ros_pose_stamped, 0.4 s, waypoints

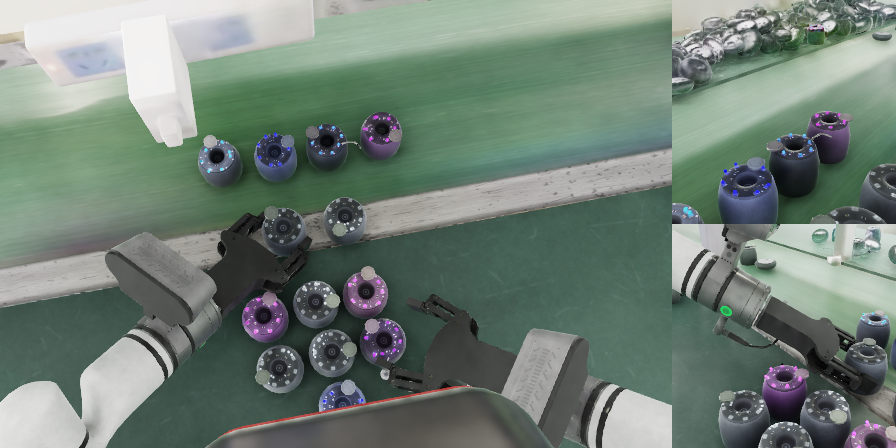R 191 -79 79, 51 63 -58, 78 -63 1, 64. L 337 32 39, 58 -64 -49, -74 -67 0, 51. Camera 118 8 783, 28 -5 -96, -18 -98 0
right_pose: {position: {x: 0.1910, y: -0.0793, z: 0.0790}, orientation: {x: -0.802, y: -0.386, z: -0.413, w: 0.195}}
right_gripper: {position: 0.0644}
left_pose: {position: {x: 0.3368, y: 0.0320, z: 0.0390}, orientation: {x: 0.790, y: -0.350, z: 0.460, w: 0.204}}
left_gripper: {position: 0.0508}

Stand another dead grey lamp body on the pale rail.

right_pose: {position: {x: 0.1824, y: -0.0763, z: 0.0714}, orientation: {x: -0.802, y: -0.385, z: -0.412, w: 0.197}}
right_gripper: {position: 0.0656}
left_pose: {position: {x: 0.3414, y: 0.0280, z: 0.0307}, orientation: {x: 0.789, y: -0.351, z: 0.461, w: 0.206}}
left_gripper: {position: 0.0405}
